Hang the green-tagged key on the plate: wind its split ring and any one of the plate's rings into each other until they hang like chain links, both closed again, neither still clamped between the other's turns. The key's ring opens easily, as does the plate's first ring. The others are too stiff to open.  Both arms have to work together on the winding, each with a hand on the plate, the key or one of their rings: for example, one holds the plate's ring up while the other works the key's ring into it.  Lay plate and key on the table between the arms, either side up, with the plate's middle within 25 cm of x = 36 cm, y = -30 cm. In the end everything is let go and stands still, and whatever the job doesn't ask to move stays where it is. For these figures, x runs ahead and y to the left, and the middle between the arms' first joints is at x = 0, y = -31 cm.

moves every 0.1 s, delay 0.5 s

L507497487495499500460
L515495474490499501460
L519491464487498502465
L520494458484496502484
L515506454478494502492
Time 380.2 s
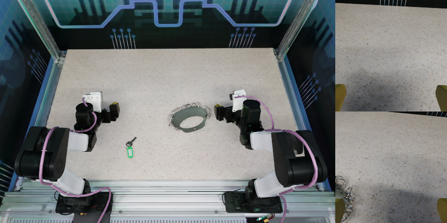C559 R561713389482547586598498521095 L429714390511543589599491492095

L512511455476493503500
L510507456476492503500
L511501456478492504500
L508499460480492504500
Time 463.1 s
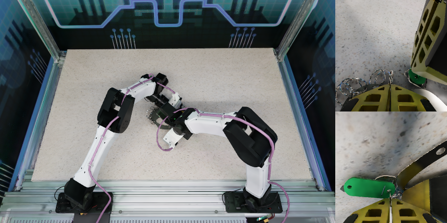C559 R514727372512586551422477558003 L514731378577543453448499414003

R495495508504501501498
R495496508503501501498
R496496507
R496498505
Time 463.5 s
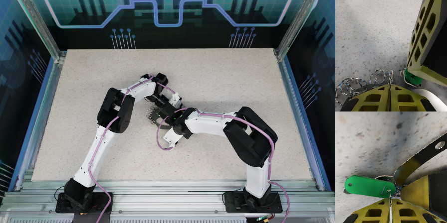C559 R514727373512585552422476558003 L514731378577543453448499414003

R498501502
R500503500
R500504500
R500503499
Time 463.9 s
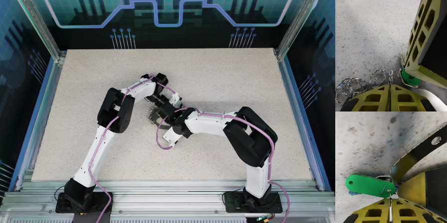C559 R514726374512583554423474558003 L514731378577543453448499414003

R501502499
hold
hold
hold
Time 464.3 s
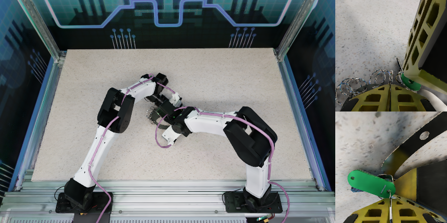C559 R513725375512583555423473557003 L514731378577543453448499414003

R501501500
R502501501
R503501501
R503501501
R502501501
R502501501
R502501501
R502501500
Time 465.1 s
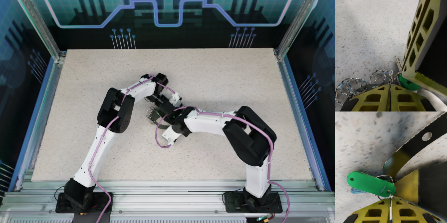C559 R513725375512583555423473558003 L514731378577543453448499414003

hold
hold
hold
hold
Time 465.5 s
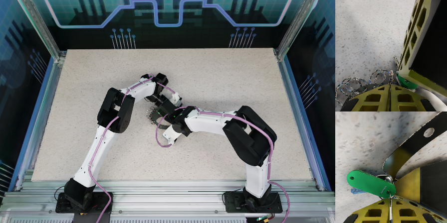C559 R514725376513583555423473558003 L514731378577543453448499414003

hold
hold
hold
hold
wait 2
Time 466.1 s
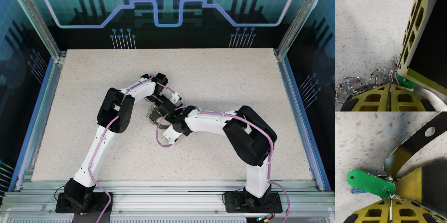C559 R514726376512583554423474558003 L514731379577543453448499414003

hold
hold
R501499500
R502499500
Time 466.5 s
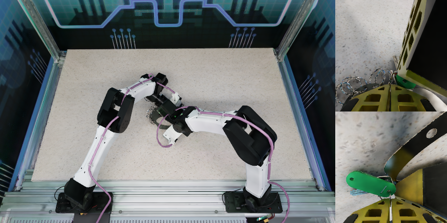C559 R514726376512583554423473558003 L514731379577543453448499414003

R503499500
R504500500
R504499500
R504499500
R503499500
R504499500
R504499500
R503499500
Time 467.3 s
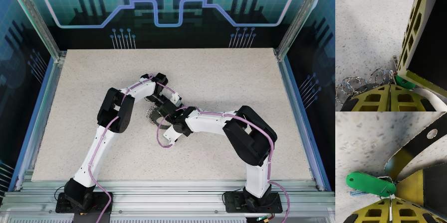C559 R514726376512583555423473557003 L514731379577543453448499414003

R503499500
R503499500
R503499500
R503499500
R503499499
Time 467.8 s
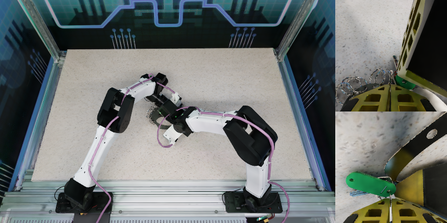C559 R514726376511583554423473557003 L514731379577543453448499414003

R503499500
R502499500
R502499500
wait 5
R502500501
R503500501
R504500501
R504500501
R504501501
R504501501
R503501502
R503501502
R503501502
R503501502
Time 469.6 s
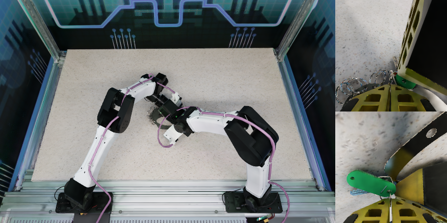C559 R514726376511583555423472557003 L514731378577542453448499414003

R503501502
R503501501
R502501501
R502501501
R502501501
R502501501
R502501501
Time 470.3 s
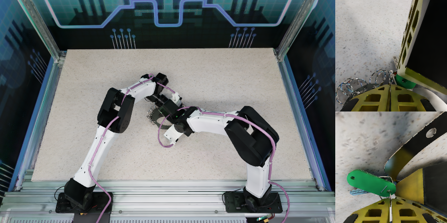C559 R514726376510583554423472557003 L515731379577542453448500414003

R502501501
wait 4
R502500500
R503501500
R504501500
R504500500
R505500500
R505500499
R505500499
R505500499
R505500499
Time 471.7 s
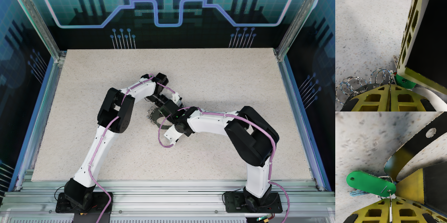C559 R514726376510583555423472557003 L514731379577543453448500414003

R505500499
R505500499
R505500499
R505500500
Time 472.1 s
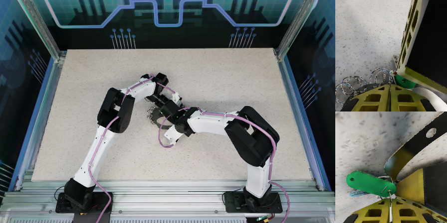C559 R514726376510583555423471557003 L514731379577543453448500414003

R505500499
R505500499
R505500499
R505500499
R505500500
R506499500
R507500501
R507500501
R507500501
R507500501
R507499501
R507499501
R507499501
R507499501
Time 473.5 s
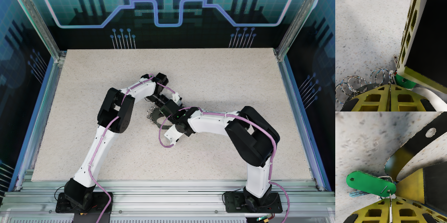C559 R514726376509583555423471557003 L514731379577543453448500415003

R507499501
R507499501
R507499500
R507499500
R507499501
R507499501 L500498499
R507499501 L500498499
R507500500 L500498499
R508500500 L500498499
R509500500 L500498499
R510500500 L500498499
R510500500500501497498 L500498499
R509500500500501497498 L500498499
R509500500500502497498 L500498499
R509500500500502497498 L500498499
R509500500500502497498 L500498499
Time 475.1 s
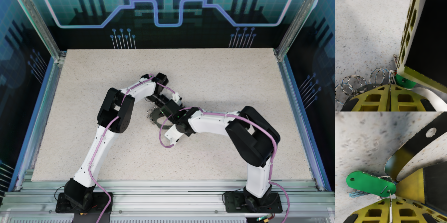C559 R515726376508583555423471556003 L514731379577543453448500415003

R509500500500502497498 L500498499
R509500500500502497498 L500498499
R509500500500502497498 L500498499
R509500500500502497498 L500498499
R509500500500502497498 L500498499
R509500500500502497498
R509500500500502497498 L500498499
R509500500500502497498 L500498499
R510500500500502497498 L500498499
R511500500500502497498 L500498499
R512500500500502497498 L500498499
R512500500500502497498
R512501500500502496498
R512501500500502496498
R512501500500502496498 L499499499
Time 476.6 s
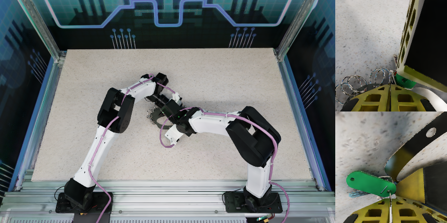C559 R515726376508583555423470556003 L514731379577544453448500415003

R512501500500502496498
R512501500500502496498
R512501500500502496498 L499498499
R512501500500503496498 L499499499
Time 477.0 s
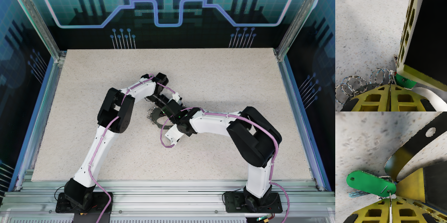C559 R515726376507583555423470556003 L515731379577544453448500415003

R512501500500503496498 L499499499
R512500500500503496498 L499499499
R512501500500503496498 L499499499
R512501500500502496498 L499499499
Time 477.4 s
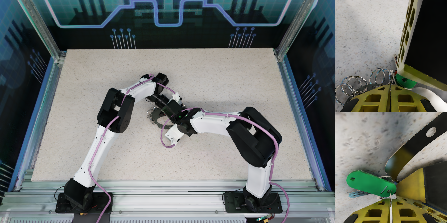C559 R515726376506583555422469555003 L515731379577544453448500415003

R512501500500502496498 L499499499
R512501500500503496498 L499499499
R511501500500503496498
R511501500500503495498 L499498499
R512501500500503495498 L499499499
R513501499500503495498 L499499499
R513501499500503495498 L499499499
R514501499500503495498 L499499499
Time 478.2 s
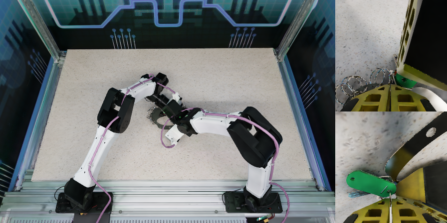C559 R515726376506583555422469555003 L515731379577544453448500415003

R514502499500503495498 L499499499
R514501499500503495498 L499499499
R514501499500503495498 L499499499
R514501499500503495498 L499499499
R514501499500503495498 L499499499
R514501499500503495498 L499499499
R514501499500503495498 L499499499
R514501499499503495498 L499499499
R514501499499503495498 L499499499
R514501499499502495498 L499499499
R514502498499503495498 L499499499
R514501499499503495498 L499499499
R514501499500503495498 L499499499
R514501498500503495498 L499499499
R515500498500503495498 L499499499
R515500498499503495498 L499499499
R515499498499503495498
R515500498499503495498
R515500498499503495498
R515500498500502495498 L499499499
R515500498500503494498
R514500498500503494498 L499499499
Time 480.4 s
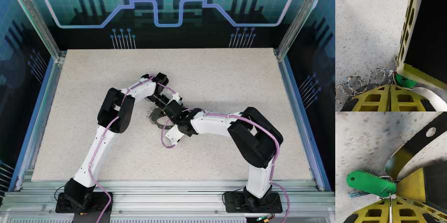C559 R515726376506583555423468555003 L515731379577544453448500415003

R514500499499503494498 L498499500
R514500499499503494498 L498499500
R514500499500503494498 L498499500
R514500499500503494498 L498499500
R514500499499503494498 L498499500
R514500499499503494498 L498499500
R514500499500503494498 L498499500
R514500499499503494498 L498499500
R514499499499503494498 L497499500
R514499499499503494498 L497498501
R514499499500503494498 L496498501
R514498499499503494498 L496498501
R514499499499503494498 L496498501
R514499498499502494498 L496498501
R514499498499502494498 L495498501
R514499498499502494498 L495499501
R513500498499503494498 L495499500
R513500498499503494498 L495499500
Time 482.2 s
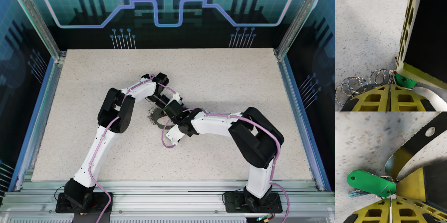C559 R515726376505583556423468555003 L515731379577544453448501415003

R513500498499503494498 L495500500
R513500498499502494498 L495500500
R513500498499502494498 L495500500
R513500497499502494498 L495500500
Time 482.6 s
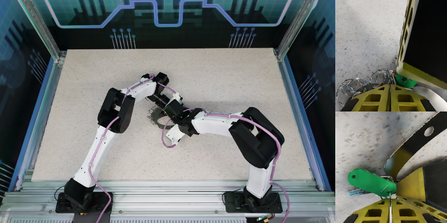C559 R515726376505583556423468555003 L515731379577544453448501415003

R513500498499503494498 L495499500
R513500498499503494498 L495500500
R513500498499503494498 L495500500
R513500497501503493498 L495500500
R513500496503504491498 L495500500
R513501496505505490498 L495499500
R514501496507506488498 L495500500
R514502495508506487498 L494501499497499501498
R513503494508507487498 L494501500497499501498
R513504495507506489498 L493502500497499502498
R512505496505505490498 L493503500498499502498
R512506496503504491498 L493503500498499502498
R512506496502504491498 L493503501498499502498
R511507496501504491498 L493503501498499502498
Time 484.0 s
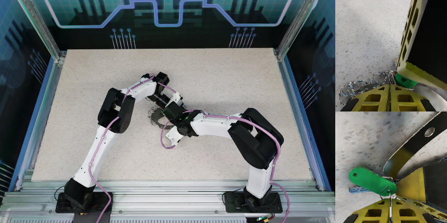C559 R516725376509580560423468555003 L516730379577542453448501415003

R511506496501504491498 L493503500498499502498
R511506496501504491498 L493503500498499502498
R511507496501504491498 L493503501498499502498
R511507496501504491498 L493503500498499502498
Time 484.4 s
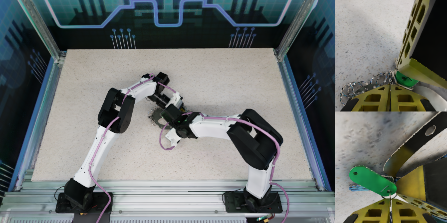C559 R516725376511577562423467555003 L516730379578542453448501415003

R511506496501503491498 L493503501498499502498
R511506496501503491498 L493503501498499502498
R511506496501503491498 L493503500498499502498
R511507496501503491498 L493503501498499502498
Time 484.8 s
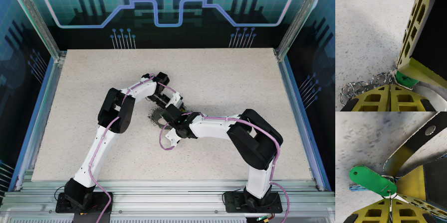C559 R516724376512577563423467555003 L516730379578542453448501415003

R511507496501503491498 L493503501498499502498
R511507496501503491498 L493503500498499502498
R511506496501503491498 L493503500498499502498
R511507496501503491498 L493503501498499502498
R511507496501503491498 L493503501498499502498
R511507496501503491498 L493503501498499502498
R511507496501503491498 L492502501498499502498
R510508496501503491498 L492502501498499502498
R510508496501503491498 L492502501498499502498
R510508495501503491498 L492501501498499502498
R509509495501503491498 L492501501498499502498
R509509495501503491498 L492501501498499502498
R510509495501503491498 L492501501498499502498
R509509495500503492498 L492501501498499502498
R509509495500503492498 L492501501498499502498
R509509495500503492498 L492501501498499502498
R509509495500503492498 L492501501498499502498
R509509495500503492498 L492501501498499502498
R509509495500503492498 L492501501498499502498
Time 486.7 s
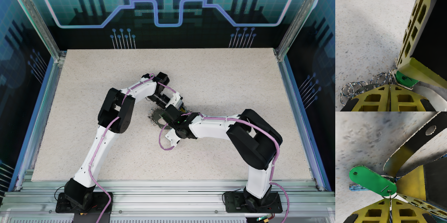C559 R516724376512577563423467555003 L516730379578542453448501415003

R509509495500503492498 L492501501498499502498
R509509495500503492498 L492501501498499502498
R509509495500503492498 L492501501498499502498
R509509495500503492498 L492501501498499502498
R509509495500503492498 L492501501498499502498
R510508495499502493498 L491501502498499502498
R510508495498502493498 L491501502498499502498
R510508495496501494498 L490500503498499502498
R511508495495501495498 L489500503498499502498
R511507494494500496498 L489500503498499502498
R511507494493500497498 L489500504497499502498
R511507494493500496498 L489499504497499501498
R512507493494500495498 L489499503497499501498
R511508492494500495498 L489501501495499500498
R511508491494500494498 L489501501495498500498
R512508492494500494498 L490501501495498500498
R512508492494500494498 L490501501495498500498
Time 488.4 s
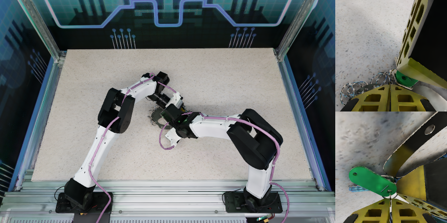C559 R516724376511577562424466555003 L516730379577544453447502415003

R512508492494500494498 L490501501495498500498
R512508492494500494498 L490501501495498500498
R512508492495501494498 L490501501495498500498
R512508492495501494498 L490501501495498500498
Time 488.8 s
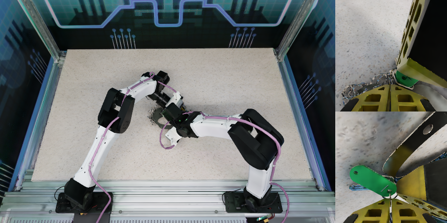C559 R516724376510578562424465555003 L515729379576545453447503415002

R512508492495501494498 L490501501495498500498
R512508492495501494498 L490501501495498500498
R512508492495501494498 L490501501495498500498
R511509492495501494498 L490500501495498500498
R511509492495501494498 L490500501495498500498
R511510492495501494498 L490499501495498500498
R511511492495500494498 L490499501495498500498
R511512493495500494498 L490498501495498500498
R510512493495501494498 L490498501495498500498
R510512493495501494498 L490498501495498500498
R510512493495501494498 L490498501495498500498
R510512493495501494498 L490498501495498500498
R510512493495501494498 L490498501495498500498
R510512493495501494498 L490498501495498500498
R510512493495501494498 L490498501495498500498
R510512493495501494498 L490498501495498500498
R510512493495501494498 L490498501495498500498
R510512493495501494498 L490498501495498500498
R510512493495501494498 L490498501495498500498
R510512493495501494498 L490498501495498500498
R510512493495501494498 L490498501495498500498
R510512493495501494498 L490498501495498500498
R509510494496500495498 L492498501496498500498
R507508495496500496498 L493498501496499500498
R506507496497500497498 L495499501497499500498
R505505497498500498498 L496499501
R503503498499500499498 L498499501498499499498
R502501499500500500498 L499500501499499499498
R502501499
R502501499
R502501498
R502501498
R502501498
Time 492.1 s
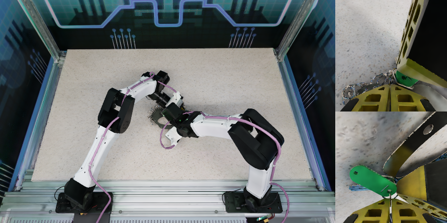C559 R516724376509578562424465555003 L515729380576546454447503415002

R502500498
R502500498
R502500498
R502500498
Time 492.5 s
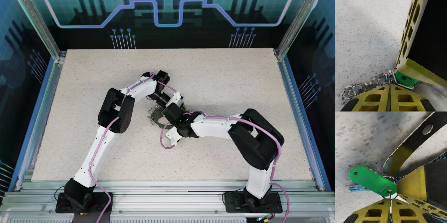C559 R516724377509578562424465555003 L515729380576546454447503415002

R502500499 L499498500
R502499499 L499498501
R502499499 L499498501
R502499499 L499498501
R502499499 L499498501
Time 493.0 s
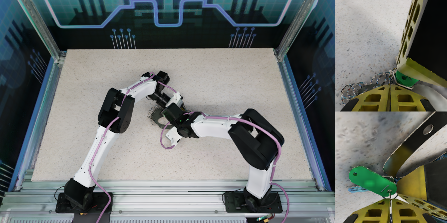C559 R516725376509578562424465555003 L515730380576545454447503415002

R503500499 L498497501
R505500498 L498497502
R506501498 L497497503
R508502497 L496497503
R508502497 L495498504
R508501497 L495498504
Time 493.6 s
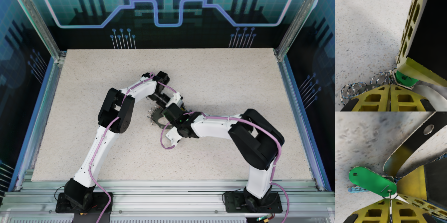C559 R516725376509578562424465555003 L515730379576545454447503415002

R509501496498501497498 L495499504
R510500496498501497498 L494499505
R510500496498501497498 L494500504
R511499496499501496498 L494500504
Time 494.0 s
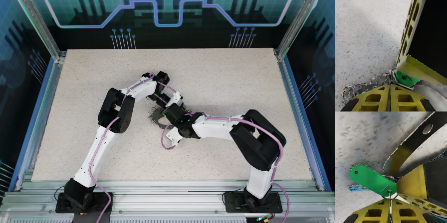C559 R516724376507578563424463554003 L516729379577544453447503415002

R511500496499501496498 L494501505
R510501496499501496498 L493501505502500503498
R510501496498502496498 L493502505502500503498
R510502497498502496498 L493503505502500503498
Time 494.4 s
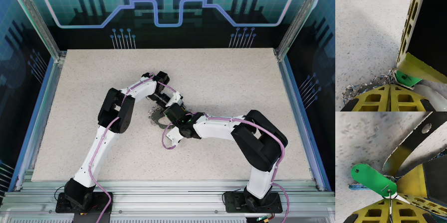C559 R517724376506578563425463554003 L516729379577543453447503415002

R510502497499502495498 L493503505502500503498
R510502497499502495498 L493503505502500503498
R510502497499502495498 L493503505502500503498
R510502497498502495498 L493503505502500503498
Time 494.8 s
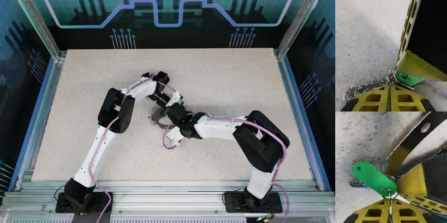C559 R517723376506578563425462554003 L516728379578541453447502415002

R510502497498502495498 L493502505502500503498
R510502497499502495498 L493503506502500503498
R510502497499502495498 L493503505502500503498
R510502497498502495498 L493503505502500503498
R510502497498502495498 L493503505502500503498
R510502497498502495498 L493503505502500503498
R510502497498502495498 L493503505502500503498
R508503497499501496498 L494503505502500503498
R507503498499501497498 L495503504501500502498
R505503498 L496503503
R504504498499501498498 L497502502500500501498
R503504499500500499498 L498503502
R501505499 L499502501500500499498
R501505499 L499502501
R501504499 L499502501
R501504499 L499502501
R502504499 L499502501
R502504499 L499502501
R502504499 L499502501
R501504499 L499502501
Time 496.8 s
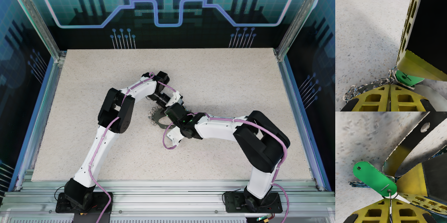C559 R517723376505577563425461554003 L516728379578541453447503415002

R501504499 L499502501
R501504499 L499502501
R501504499 L499502501
R501504499 L499502501
R501504499 L499502501
R502504499 L499502501
R502504499 L500502501499500500508
R502504499 L500502501
R502504499 L500502500
R501503499
R501503499
R501503499
R501503499
R501503499
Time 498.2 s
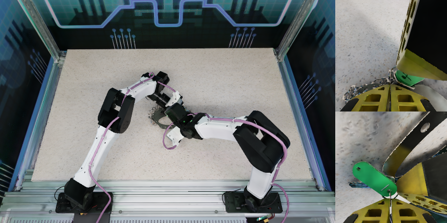C559 R517723376505577563425461553003 L516728379578541453447503415003

R501503499
R500503499
R500502499
R500502499
R496499501
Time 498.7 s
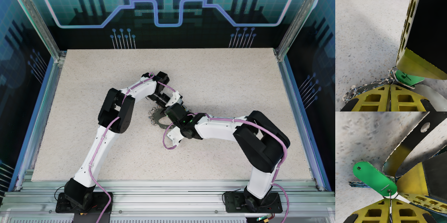C559 R517723376506577563425461554003 L516728379578540452447503415003

R496499501
R496499500
R496499500
R496499501
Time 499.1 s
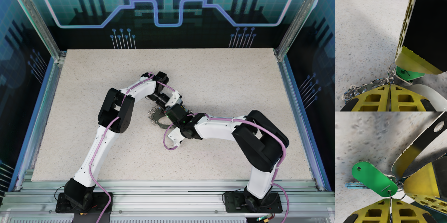C559 R518724375508577563424464554003 L516728379578540453448502415003

R496499501
R496500500502498506498 L501501500
R497501500503497509498 L501502500
R497501500504496512498 L501502500500500501500
R497499499504495514498 L502500499
R497497499504495514498 L502498500499499499500
R497496499504495514498 L502498500
R497497499504495514498 L502498500499499500500
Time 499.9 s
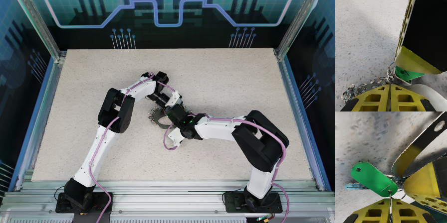C559 R518725376507577564425462554003 L515729380578541453447502415003

R496497499505494514498 L502499500
R496497499505494514498 L502499500
R496498498505494514498 L502500500499499500500
R496498498505494514498 L502500500
